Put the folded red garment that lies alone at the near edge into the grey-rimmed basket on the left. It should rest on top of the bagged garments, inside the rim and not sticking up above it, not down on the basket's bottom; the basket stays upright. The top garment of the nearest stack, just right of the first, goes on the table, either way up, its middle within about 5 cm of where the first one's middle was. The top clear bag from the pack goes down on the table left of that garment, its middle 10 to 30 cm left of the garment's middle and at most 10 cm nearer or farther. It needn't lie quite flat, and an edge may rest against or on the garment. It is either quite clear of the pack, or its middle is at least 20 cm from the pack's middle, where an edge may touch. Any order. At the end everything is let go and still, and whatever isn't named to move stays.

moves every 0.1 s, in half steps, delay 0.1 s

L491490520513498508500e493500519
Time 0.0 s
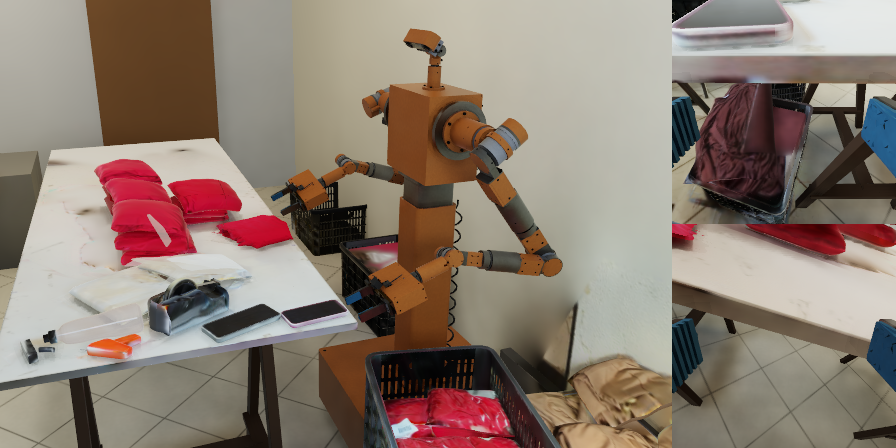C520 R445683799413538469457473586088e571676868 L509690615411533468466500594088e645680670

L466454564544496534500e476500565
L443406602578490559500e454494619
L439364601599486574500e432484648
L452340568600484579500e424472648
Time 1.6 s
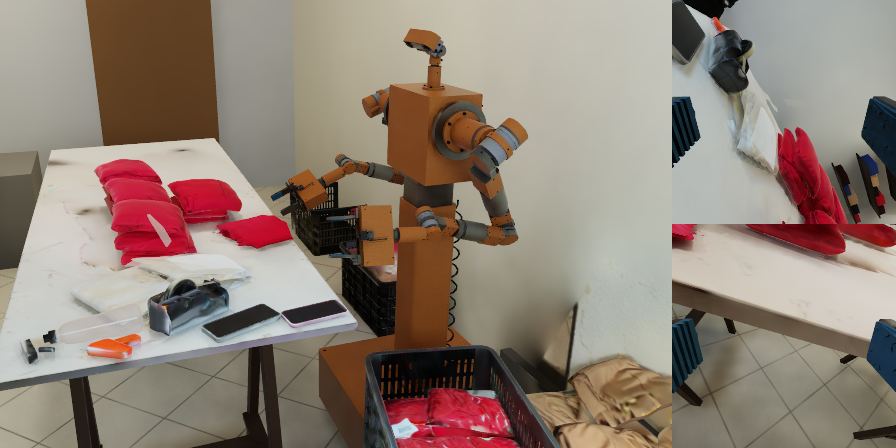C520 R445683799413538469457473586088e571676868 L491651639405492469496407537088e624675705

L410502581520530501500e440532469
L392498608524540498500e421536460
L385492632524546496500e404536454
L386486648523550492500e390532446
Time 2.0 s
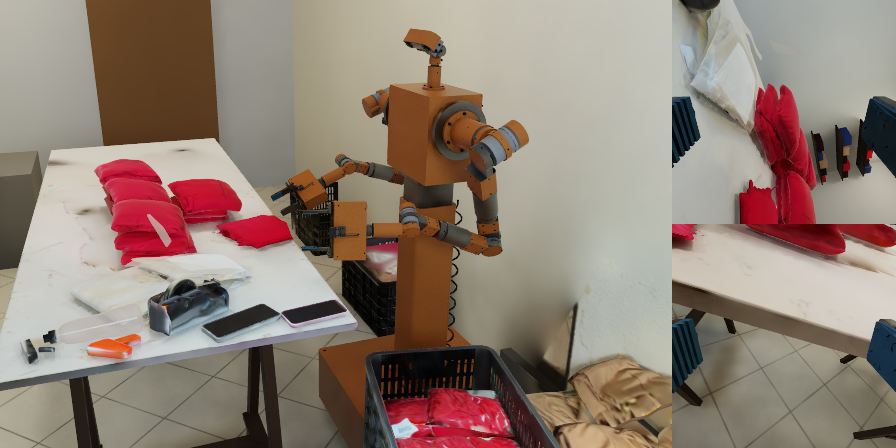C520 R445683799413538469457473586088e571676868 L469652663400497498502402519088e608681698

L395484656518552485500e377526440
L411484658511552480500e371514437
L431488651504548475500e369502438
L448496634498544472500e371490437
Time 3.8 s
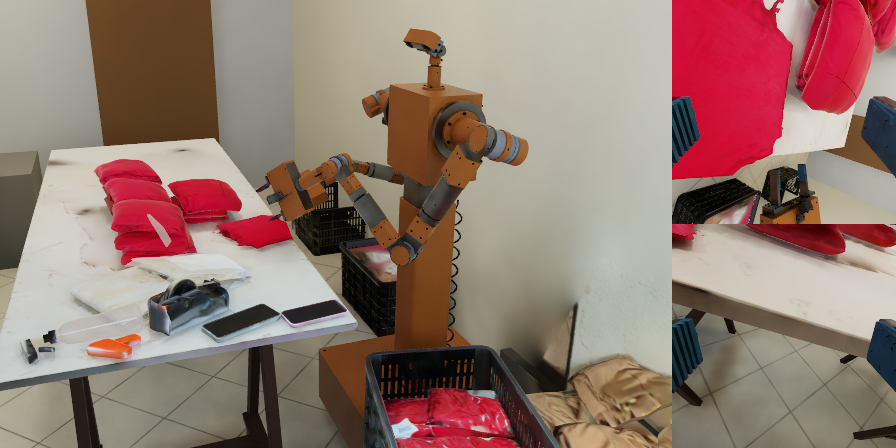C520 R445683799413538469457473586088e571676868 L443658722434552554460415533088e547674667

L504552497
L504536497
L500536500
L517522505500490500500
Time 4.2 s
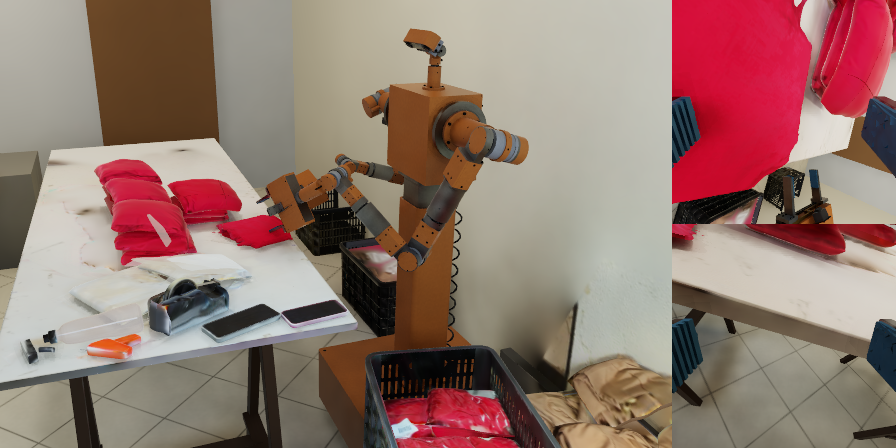C520 R445683799413538469457473586088e571676868 L443667722434552555460414533088e553678668

L534506509500482500500
L537506514502484500500
L520504509502492498500e519510505
L515504508502496498500e509506494
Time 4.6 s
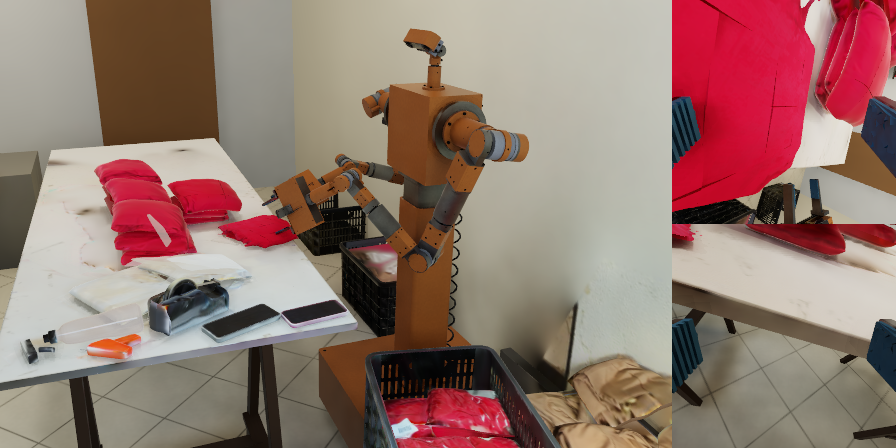C520 R445683799413538469457473586088e571676868 L449668724429552547456415528088e560681673

L517502503500492500500
L517502505500492500500
L515502506
L513502504500496500500
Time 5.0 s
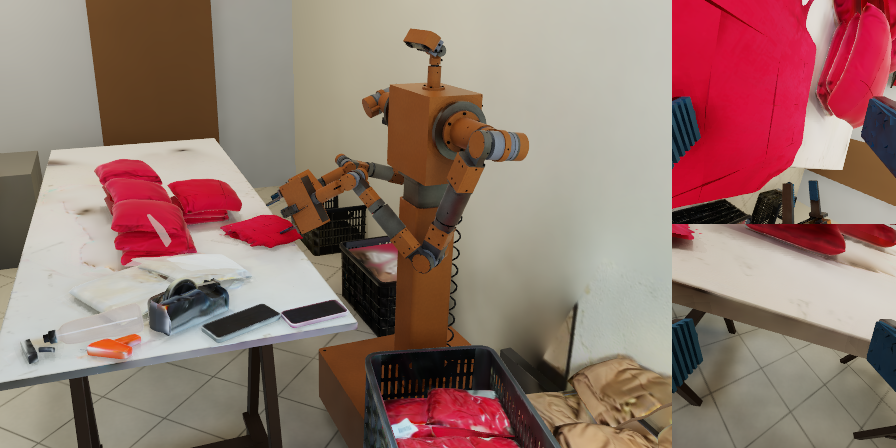C520 R445683799413538469457473586088e571676868 L452668724426552543456414527088e563682675

L511502502500494500500
L511502504
L509502505502496498500e506502501
L509502503
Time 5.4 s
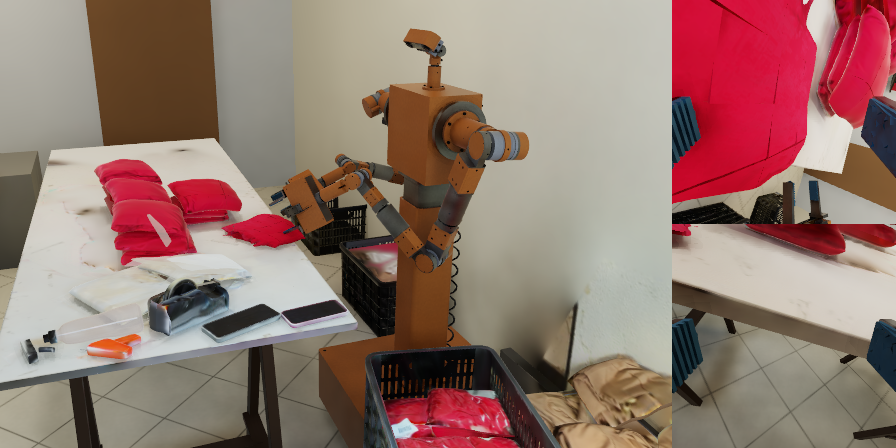C520 R445683799413538469457473586088e571676868 L454668725425552541455415525088e565682677

L505500503
hold
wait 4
L500484500
L502466500
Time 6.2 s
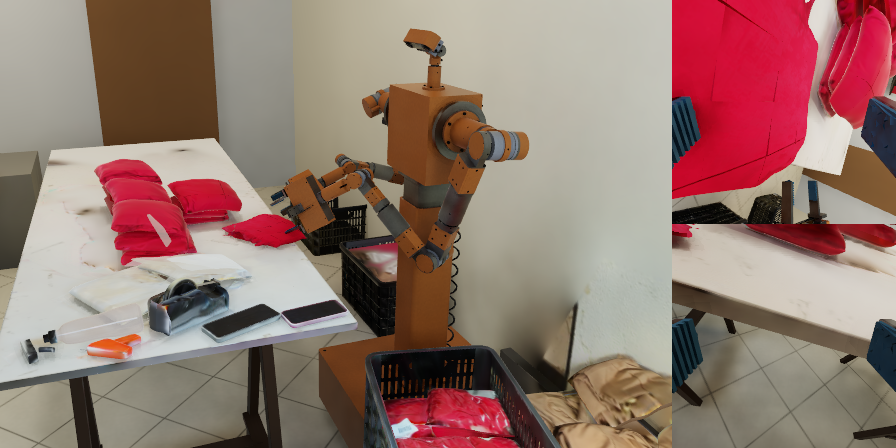C520 R445683799413538469457473586088e571676868 L455668725425553540453415524088e565683677

L529480493
L557500487
L555508489
L545522489503508504493
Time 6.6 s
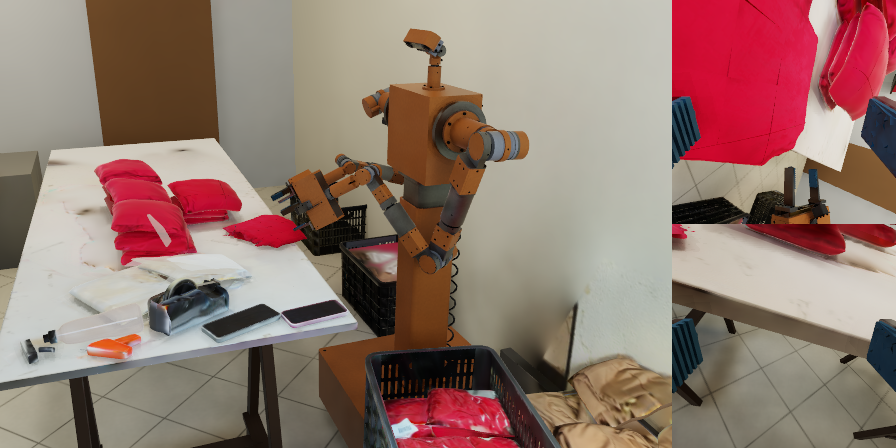C520 R445683799413538469457473586088e571676868 L464666723426553541453415524088e570685675

L539534492506516509493
L527548492506520511491e566526445
L515554494508524511493e554520433
L509554494508524511492
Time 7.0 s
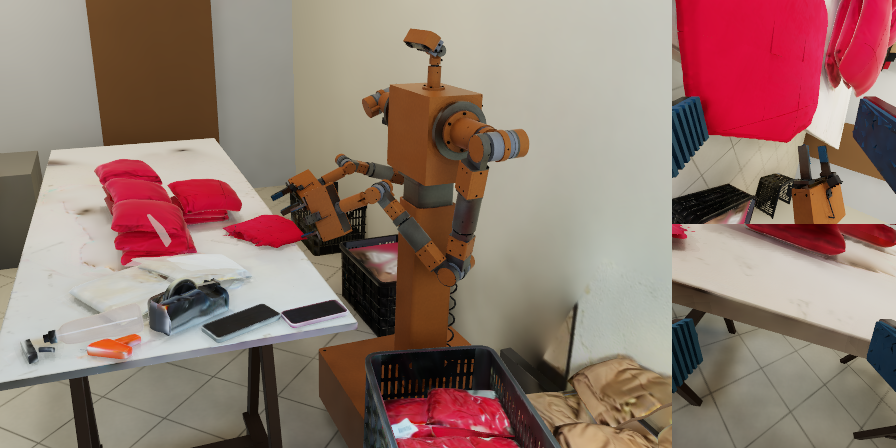C520 R445683799413538469457473586088e571676868 L470674723429543556465410525077e581689664

L507552495506524511494
L491538507503514506492
L476520516500504502494
L475508522
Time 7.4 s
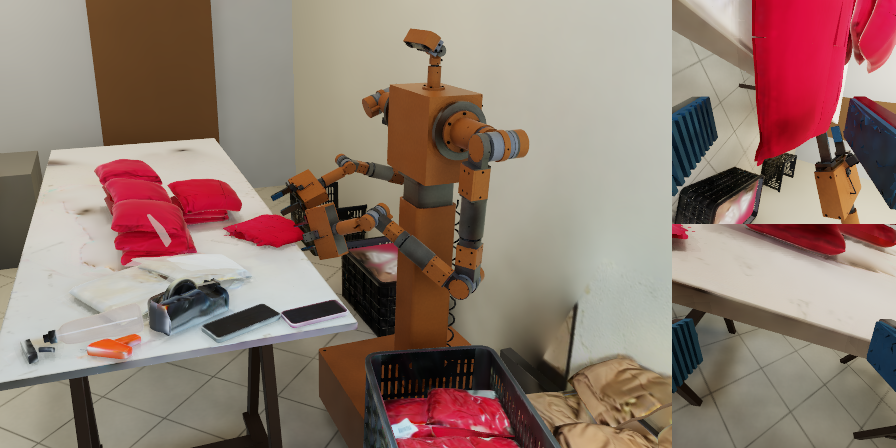C520 R445683799413538469457473586088e571676868 L468683724434539564472408526067e584691652

L481508519
L484506517
L489502510
L496484503500502500463
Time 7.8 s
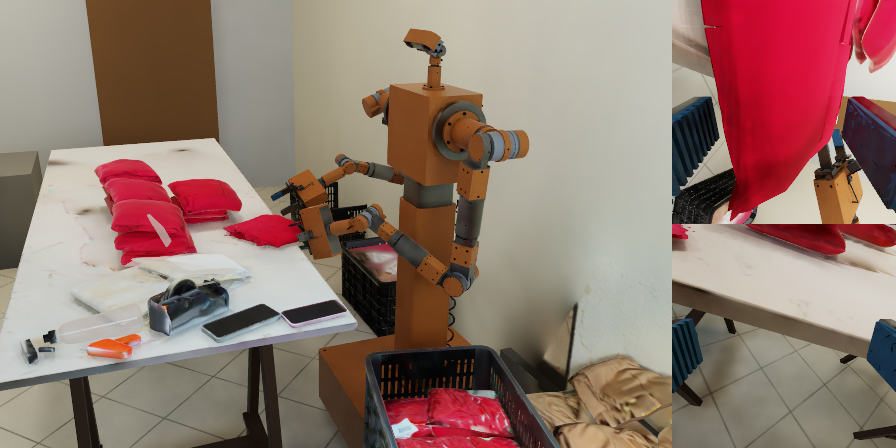C520 R445683799413538469457473586088e571676868 L465685727434538565472408526067e581690654

L500470500500502500463
L498478500500500502460
L498494502500500502460
L500498500500500500469
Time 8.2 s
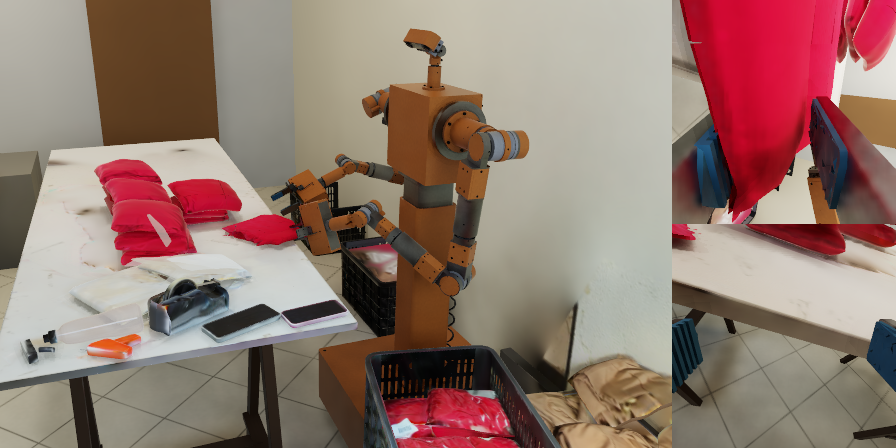C520 R445683799413538469457473586088e571676868 L465681728434538565473408527026e579690654

L500500500500500500481
L500500500500500500483
L500498500500500500484
L500500500500500500483
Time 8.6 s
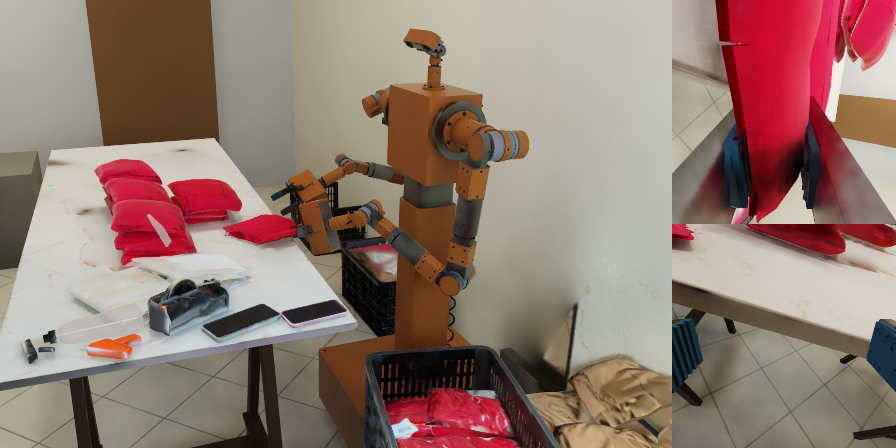C520 R445683799413538469457473586088e571676868 L465681728434538565473407526018e578689654

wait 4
L498498498498502500490e493498497
L489492496488506504490e474492490
L478484491479512507490e446484480
L471474484469520511490e423472472
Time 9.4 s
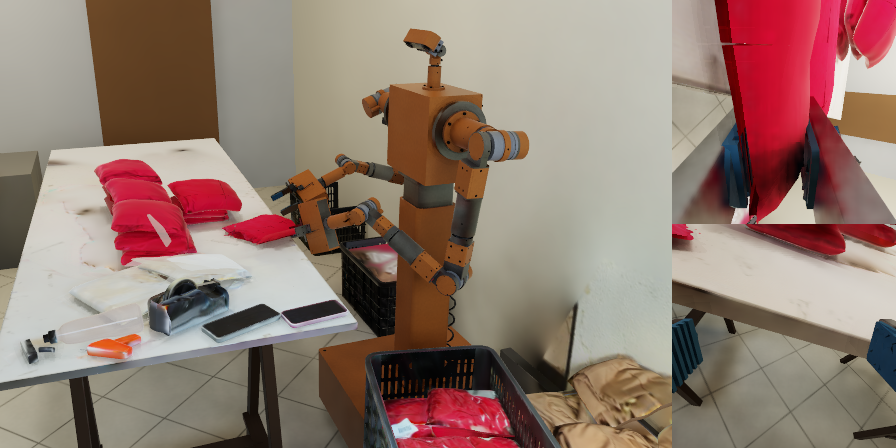C520 R445683799413538469457473586088e571676868 L463680727437542565476410536018e571687651

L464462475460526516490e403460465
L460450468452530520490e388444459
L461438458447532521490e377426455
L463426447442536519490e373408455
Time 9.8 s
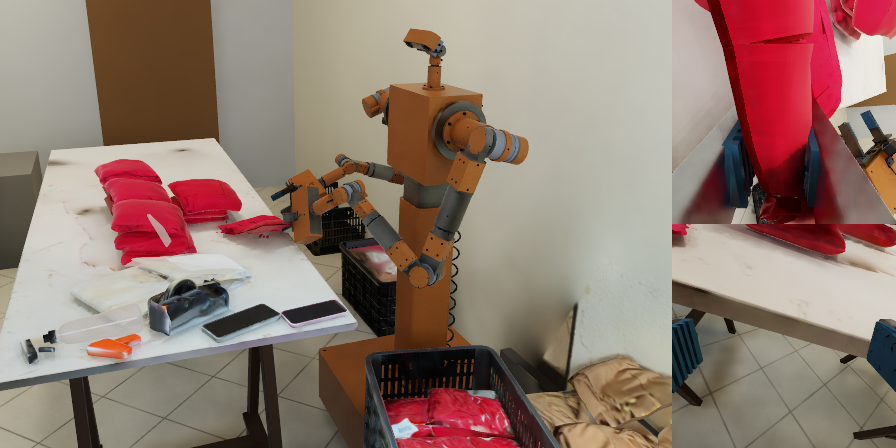C520 R445683799413538469457473586088e571676868 L457671721446558561499427568018e550675644

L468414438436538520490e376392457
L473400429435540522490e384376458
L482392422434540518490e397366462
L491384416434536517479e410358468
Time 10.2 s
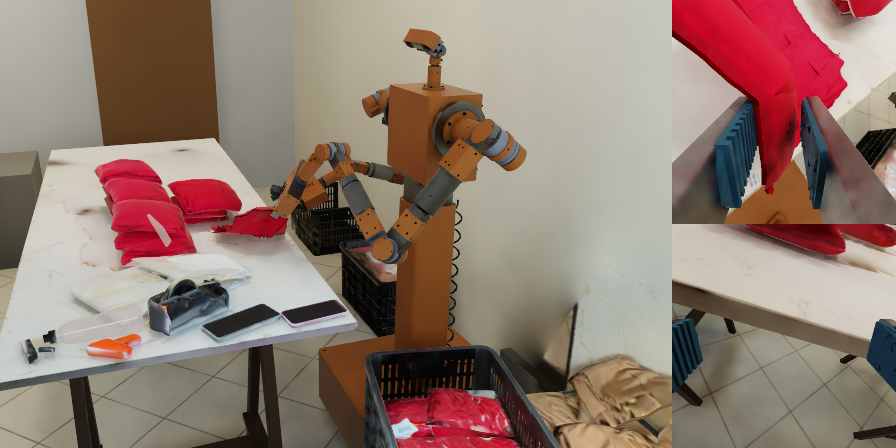C520 R445683799413538469457473586088e571676868 L452653704453578541532471590010e526651635

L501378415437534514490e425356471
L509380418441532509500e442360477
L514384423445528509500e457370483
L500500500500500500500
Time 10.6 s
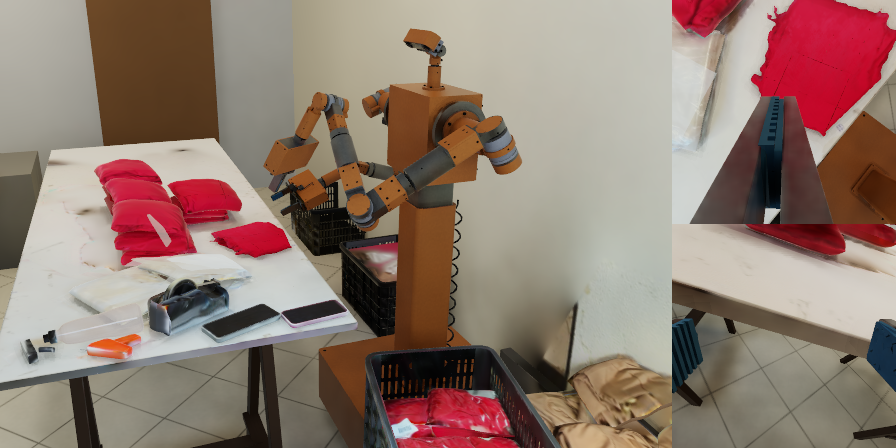C520 R445683799413538469457473586088e571676868 L454628686454588514555515582000e513626630

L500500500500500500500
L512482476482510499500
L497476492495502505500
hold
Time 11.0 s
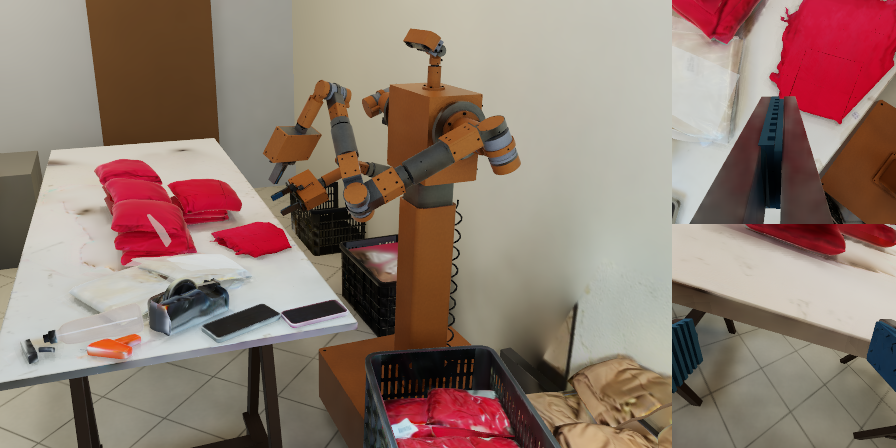C520 R445683799413538469457473586088e571676868 L454627686454587514555516582000e511621630

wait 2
L499506508506496499500e503510506
L493520532524488496500e509540517
L487536557544476495500e520576535
L485548571561464490500e532606552
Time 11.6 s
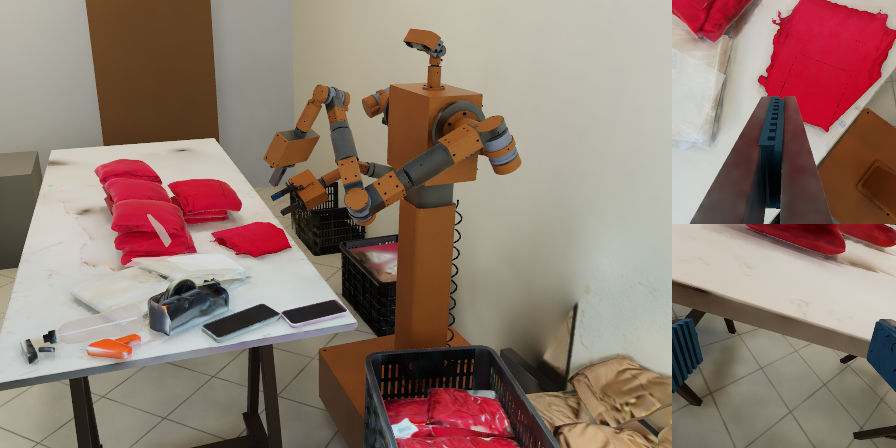C520 R445683799413538469457473586088e571676868 L452632692454585524546500589000e514631634

L482556576574456482500e549624565
L480560568581448477500e565630579
L480562550583442473500e578626585
L480566529578440469500e587610588
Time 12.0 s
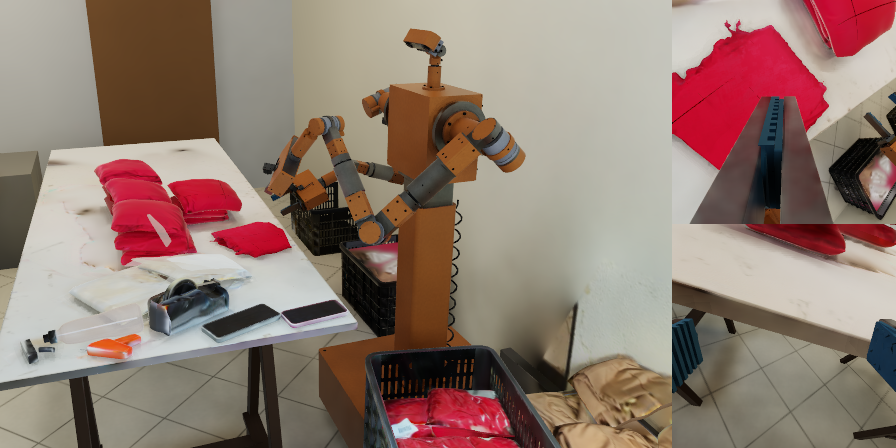C520 R445683799413538469457473586088e571676868 L448641705450571550511448585000e524652647

L486570512570444467500e588592583
L492568499558452471500e580570572
L494556491543462477500e566548556
L499538494526478486500e540526534
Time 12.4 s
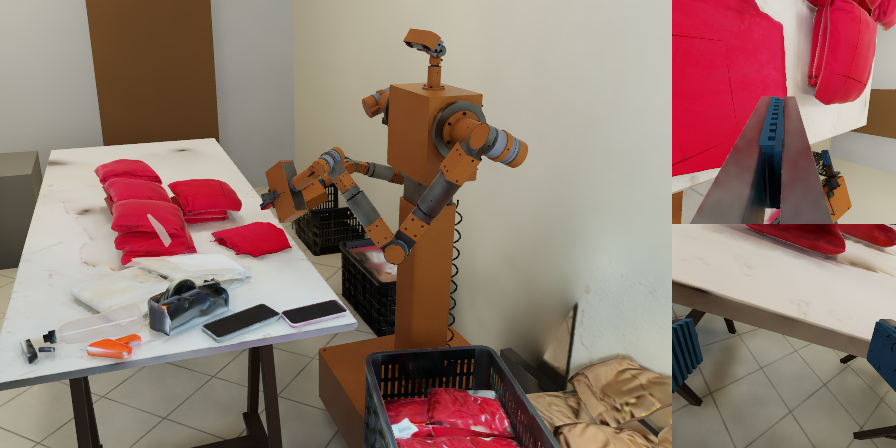C520 R445683799413538469457473586088e571676868 L444656707441555559465416542000e541670663

L502516498509492494500e516510514
hold
hold
hold
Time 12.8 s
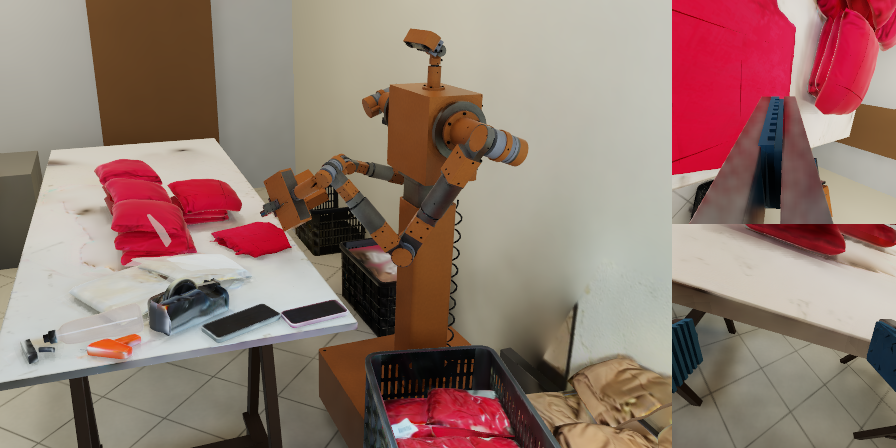C520 R445683799413538469457473586088e571676868 L444658707440553559462415537000e545673666

hold
L500504500500500500537
L500510500500500500537
L500514500500500500540
L500516500500500500540
L500516500500500500540e507508481
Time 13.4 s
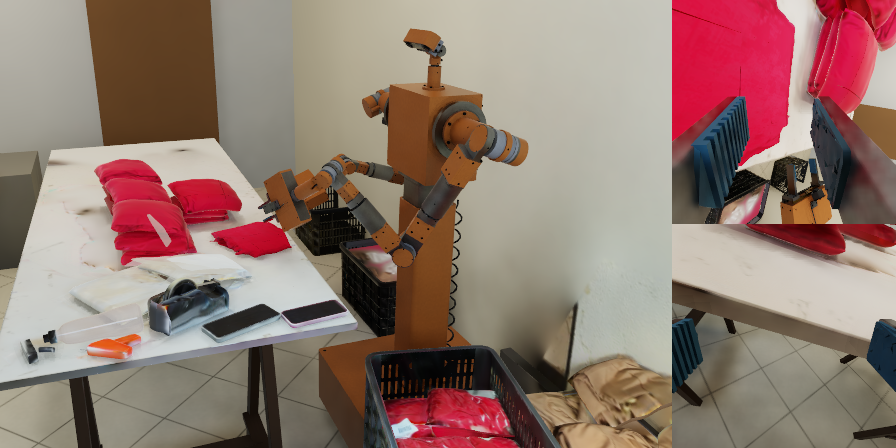C520 R445683799413538469457473586088e571676868 L444659707439553559462415537046e546674666

L500516500500500500540e507508479
L502518498498500498530
L502518500500500500518
L500520502500500500505
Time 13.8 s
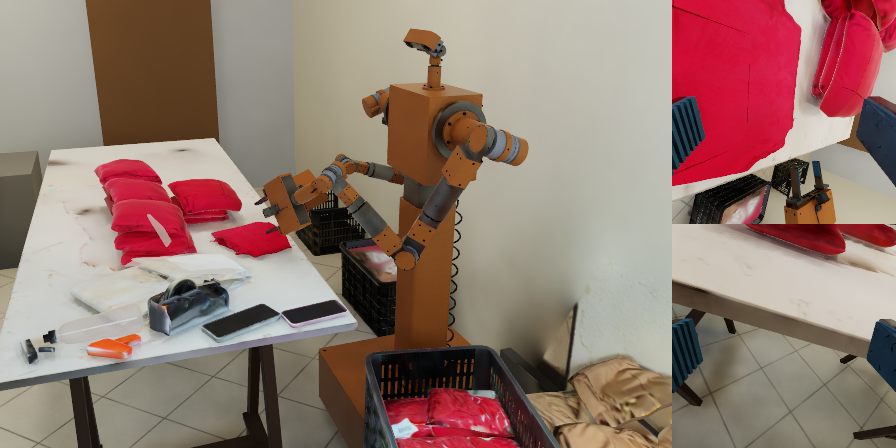C520 R445683799413538469457473586088e571676868 L444662707438552559462415536088e548675664

L500524500
L500528500
L502534500
L525522506500488500500
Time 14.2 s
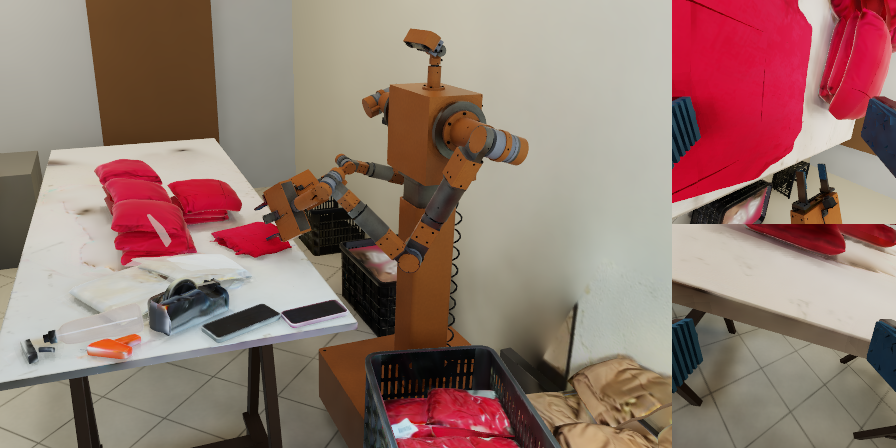C520 R445683799413538469457473586088e571676868 L443668707438552559462415536088e552678666

L549506515500478500500
L535504515502488498500
L528504514502488498500
L534500511500482500500e544516525
